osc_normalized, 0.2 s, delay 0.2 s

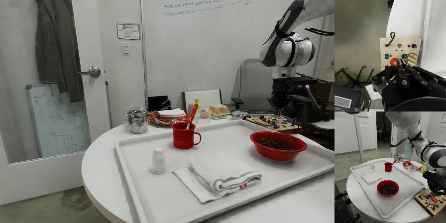R 608 -343 80, 0 0 -100, 22 97 0, 1. Camera 128 500 311, 85 -46 -25, -47 -88 -1

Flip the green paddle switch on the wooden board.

[-0.008, 0.008, -0.005, 0.006, -0.003, 0.002, 0.96]
